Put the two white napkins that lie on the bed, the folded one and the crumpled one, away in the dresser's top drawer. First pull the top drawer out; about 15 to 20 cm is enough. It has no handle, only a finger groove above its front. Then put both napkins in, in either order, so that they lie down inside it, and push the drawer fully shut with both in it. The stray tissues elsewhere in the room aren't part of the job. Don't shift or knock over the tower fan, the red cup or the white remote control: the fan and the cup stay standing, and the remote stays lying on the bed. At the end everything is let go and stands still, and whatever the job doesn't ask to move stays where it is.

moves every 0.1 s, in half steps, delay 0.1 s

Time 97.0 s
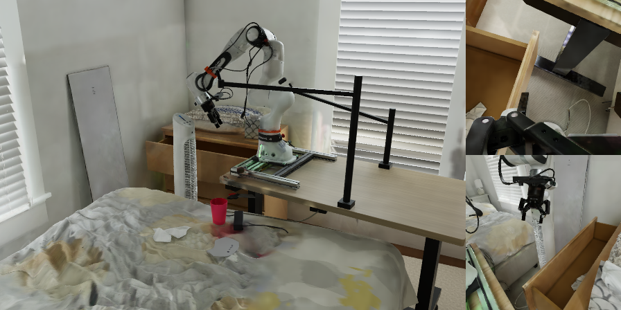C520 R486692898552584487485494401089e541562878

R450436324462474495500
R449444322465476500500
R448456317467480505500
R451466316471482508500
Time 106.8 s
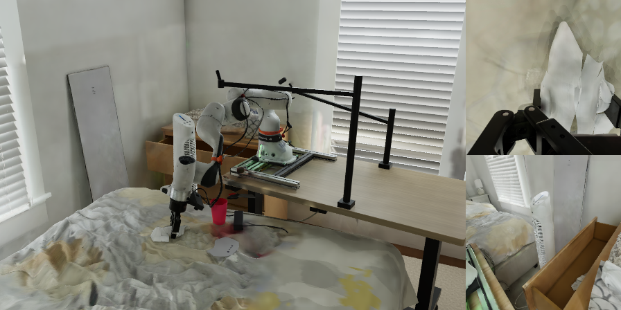C520 R435754687479598496520501402064e499642787

R516490511501500496464
R517492511501500496471
R519496512501500496460
R519498512501500496465
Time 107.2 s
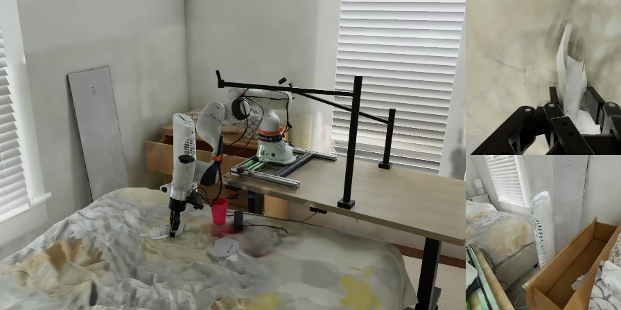C520 R435753687479598496520501402031e499642787

R519500514502502494475
R519500514502502494484
R519500514502502494486
R519500514502502494486
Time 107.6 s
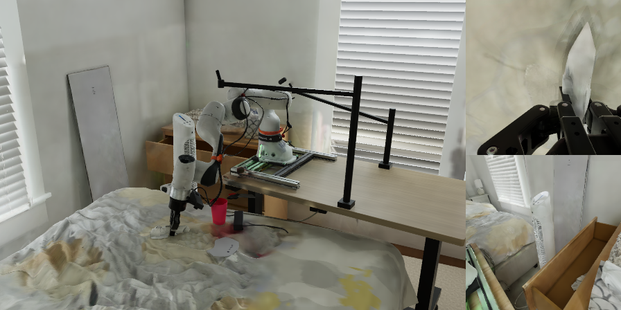C520 R435753687479598496520501402015e499641787

R517500513501500496486
R514500510
R510500507
R505500504
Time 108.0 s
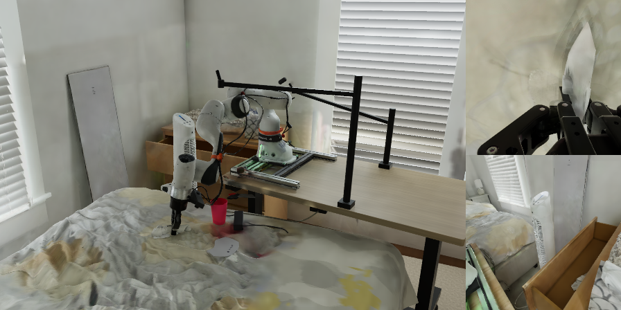C520 R436753689480598497520501402015e498639787

hold
hold
R499500496
R503472503
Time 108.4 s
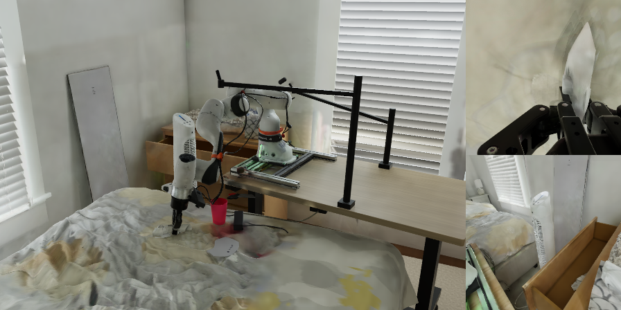C520 R437753689481598497520501402014e498637788

R508444509
R515404521
R519374533
R518398530
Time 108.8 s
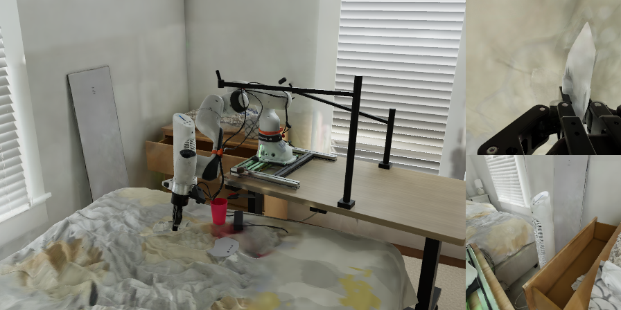C520 R438746689480598496519500402014e497631789

R520432525
R520470518
R519496508
R515504500
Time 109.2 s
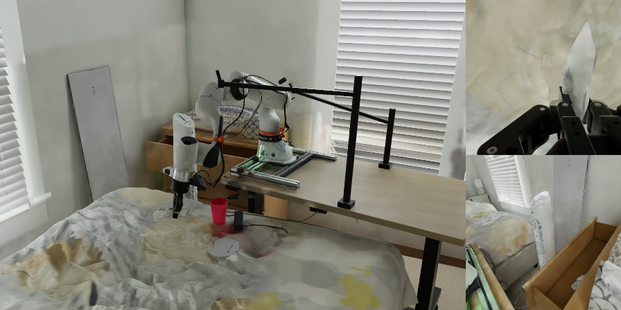C520 R439735693480598497519501402014e497618792

R509502492
R503498490
R498496491
R496496493
